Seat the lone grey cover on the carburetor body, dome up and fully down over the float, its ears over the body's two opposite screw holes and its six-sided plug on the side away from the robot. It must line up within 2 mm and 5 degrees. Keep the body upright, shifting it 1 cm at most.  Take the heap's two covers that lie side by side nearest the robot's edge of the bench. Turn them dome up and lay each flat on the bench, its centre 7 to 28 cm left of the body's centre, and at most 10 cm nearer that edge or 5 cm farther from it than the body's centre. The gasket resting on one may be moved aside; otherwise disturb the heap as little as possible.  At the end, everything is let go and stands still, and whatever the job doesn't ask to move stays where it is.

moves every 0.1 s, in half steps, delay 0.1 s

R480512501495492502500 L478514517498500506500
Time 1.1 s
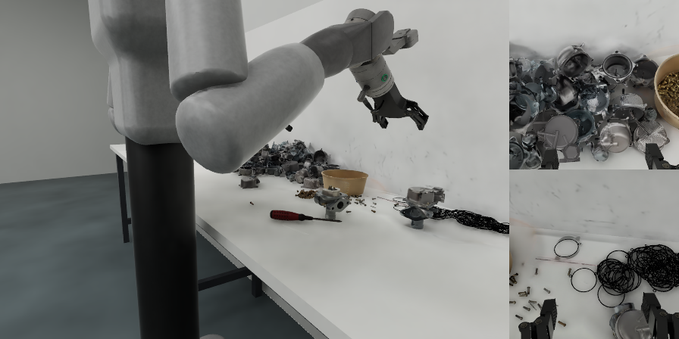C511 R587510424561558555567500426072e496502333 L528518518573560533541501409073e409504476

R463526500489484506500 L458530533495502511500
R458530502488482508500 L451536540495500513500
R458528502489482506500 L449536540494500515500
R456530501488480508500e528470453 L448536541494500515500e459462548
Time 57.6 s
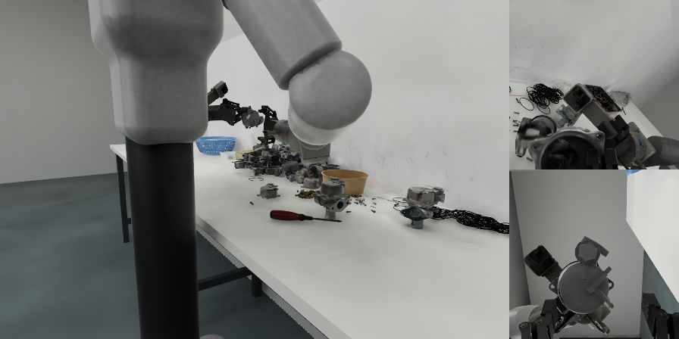C511 R508511481460493592497600507072e524495343 L498502486592494461470426440005e391439518

R498488499506506518500
R498492499503504514500
R498496499501502507500
hold
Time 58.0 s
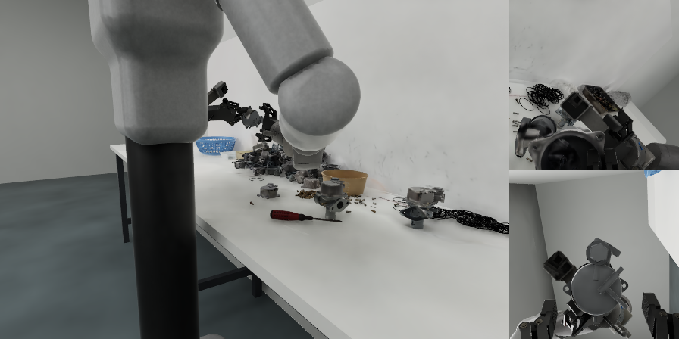C511 R507509481464486592487599510072e521497343 L498502486592494461470426439005e391439518

hold
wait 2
R497496518
R497494533
R498494532
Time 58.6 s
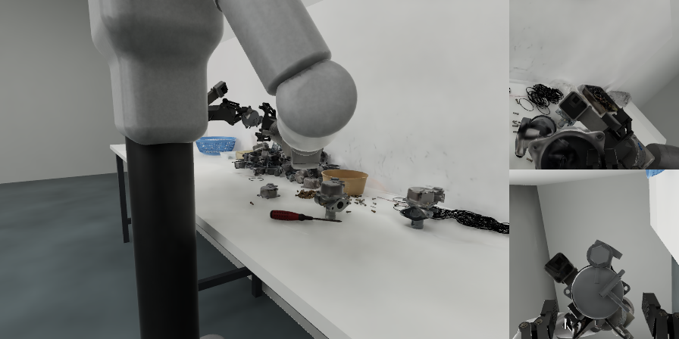C511 R507509483465485592486598511072e521497345 L498502486592494461469427439005e391439518

R495498524500498500500
R490500520
R487500516
R491502511
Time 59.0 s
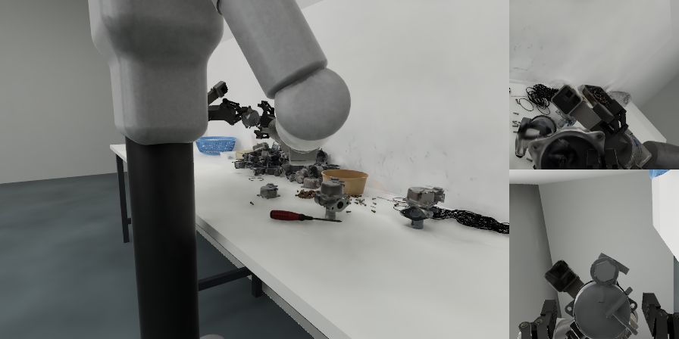C511 R506508488464484592486598511072e521498349 L498502486592494461469427439005e391439518

R492502510
R490502509
R486500507
R486500507
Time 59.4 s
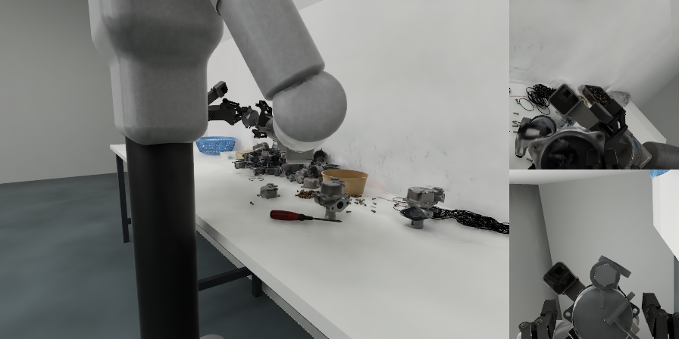C511 R505507490464485592486598511072e520499351 L498502486592494461469427439005e391439518

R489500506
R492502503500500500464
R496504500500500500464
R494504498500498500476
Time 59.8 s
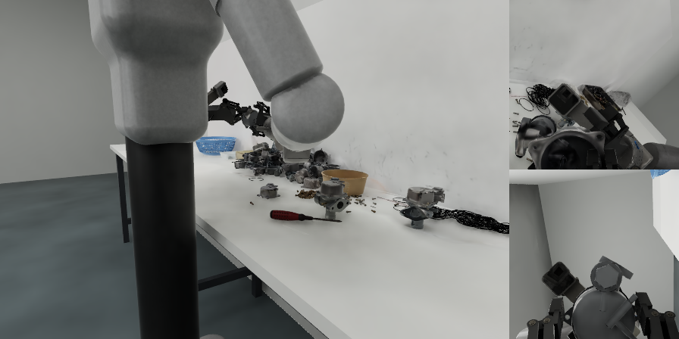C511 R503507491465485592486598511056e520499352 L498502486592494461469427439005e391439518

R496500500499498502484
R496500500499500502484
R496500500500500500484
hold
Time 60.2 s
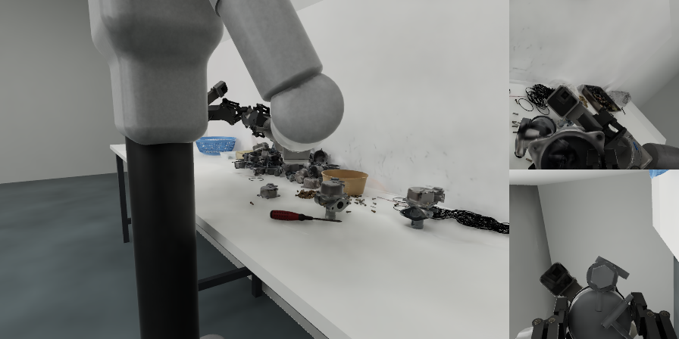C511 R503507491465485592486598511053e520499352 L498502486592494461469427439005e391439518

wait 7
L500502500500500500515
L500502500500500500515
L500500500500500500512
R506500500
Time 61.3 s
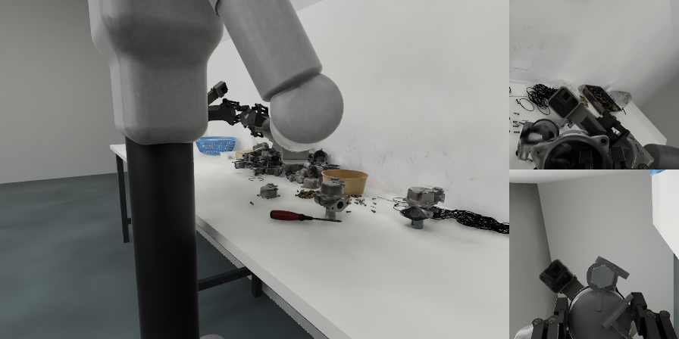C511 R502507491464485592486598511053e519499352 L498502486592494461469427439017e391439518

R506500500
R504500500
R504500500
R504500500 L477494519
L454490537
L463498532
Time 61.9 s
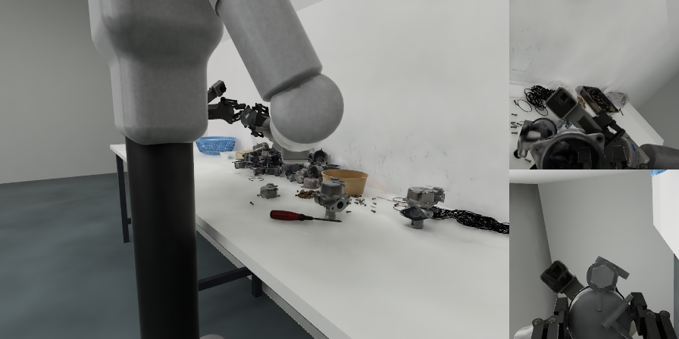C511 R502507491464485592486598511053e520499352 L495500488592493460468427440019e391437518

R504508495497498492490 L468502536
R507514488493496484490 L460500549
R506510490495496485490 L465504548
R505512489495494485490 L467504549
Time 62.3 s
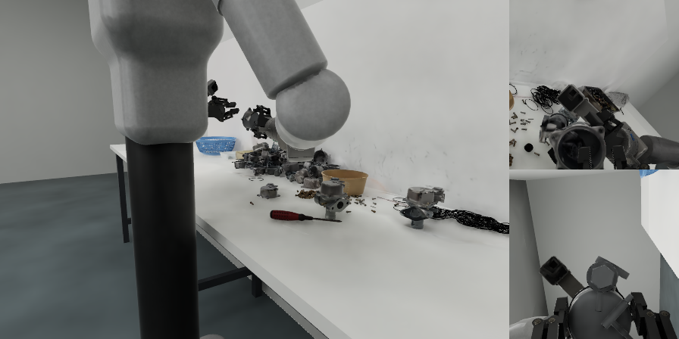C511 R504509490462490592492599508053e522498350 L488500496592493461469427440019e391432517

R504518484493492480490 L464504556
R506516485493494480490 L466506555
R505514487492494482490 L466504555
R504518484491492479490 L470502551
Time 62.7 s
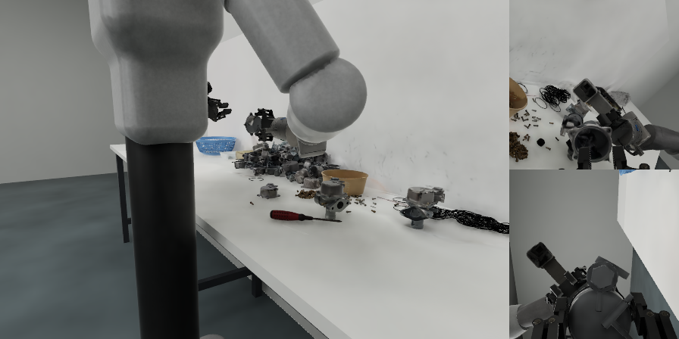C511 R506512487458499591505600503053e525495349 L481500507592494460469426440019e391431517

R504510491495496485490 L479504541
R501506492498496490490 L484496534
R504516486494494482490 L486494533
R510526480489492474490 L485492535
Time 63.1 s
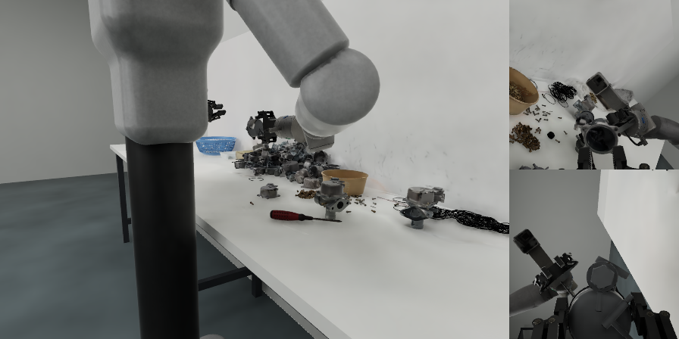C511 R507515485455508589516599500053e528493347 L476501514592496461471426440019e387433514

R511524479488490471490 L491494527e455548466
R511522479491490470490 L498492516500500494500e468542474
R511524479491492470490 L503494508e481530483
R511526479490492472490 L506494507
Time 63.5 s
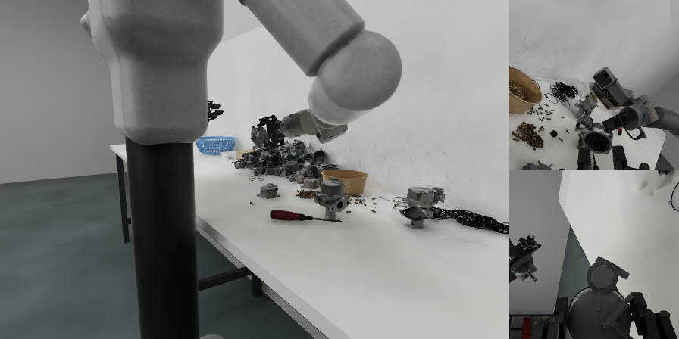C511 R510521481454524585537593494053e533489345 L474501517592495461470426440019e381438510

R509524478490490472490 L501498503
R511524479488490471490
R511524479489490469490e509490495
R511524479491490470490e506492496
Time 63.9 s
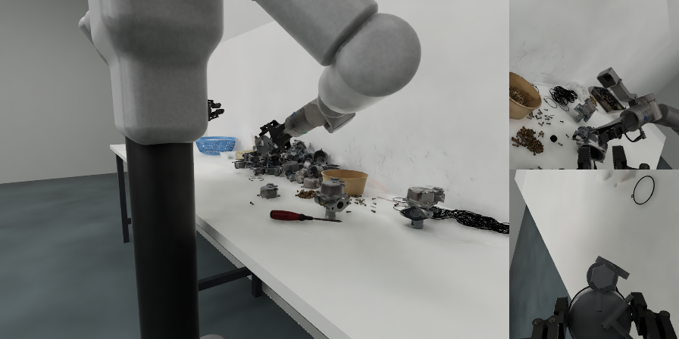C511 R513526476456541580556582489053e536485344 L475500517592494461469427439019e380439509

R513522479490492472490
R515522480490492472490
R511522479490492472490
R511526479488492471490
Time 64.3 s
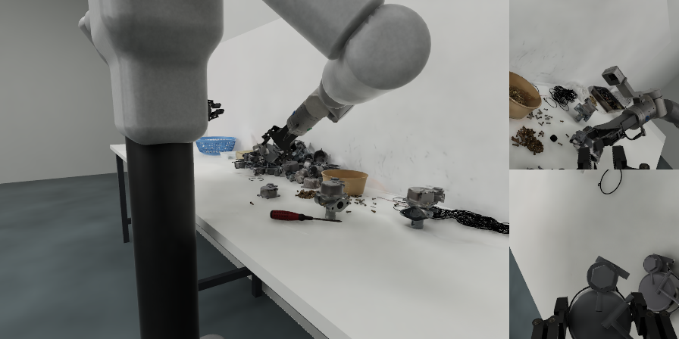C511 R516531472462555574573567487053e538483343 L475500517592494461469427439019e380439509

R509524478488490471490
R511524479490490472490
R511524479491490470490
R512526477488490471490
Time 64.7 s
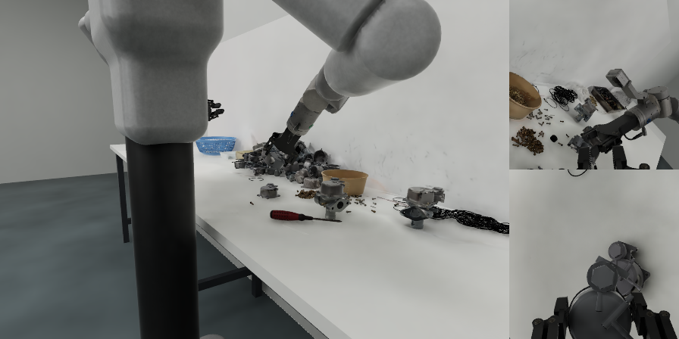C511 R519537468471568567586549487052e540481343 L475500517592494461469427439019e380439509

R509524478489492474490
R510522480492492473490
R505520483491492479490
R503516488493494484490
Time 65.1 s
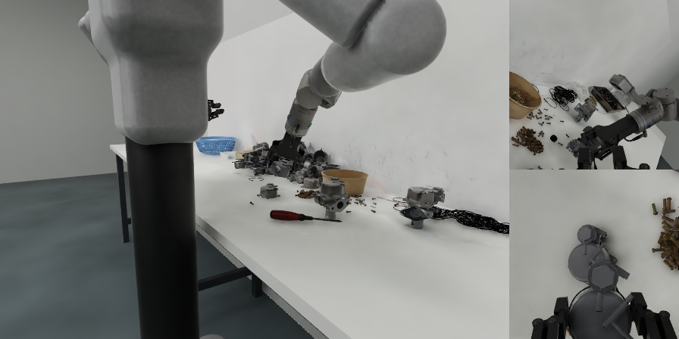C511 R522542463482578560595530489052e542480344 L475500517592494461469427439019e380439509

R505518487493494480490
R505524483490492476490
R509540478488490471490
R511550479489490469490
